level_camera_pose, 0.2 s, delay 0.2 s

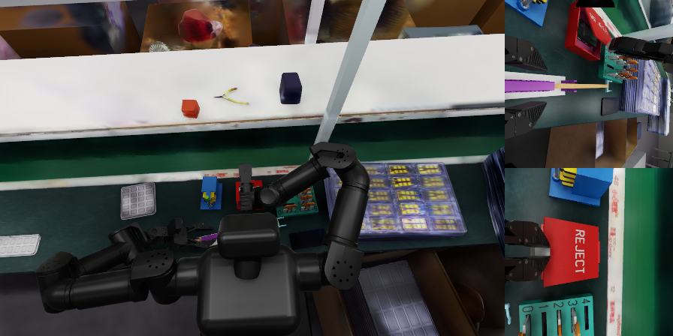R -29 1151 450, -2 95 31, 100 0 8, 14. L -192 1195 309, 82 55 18, 22 0 -98, 49. Camera 1274, -1 89 46, 100 2 0
R493788363498595531600500508014 L452799327582555518522500402049

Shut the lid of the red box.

R493799358499598517600500508011 L452799327582555518522500402050
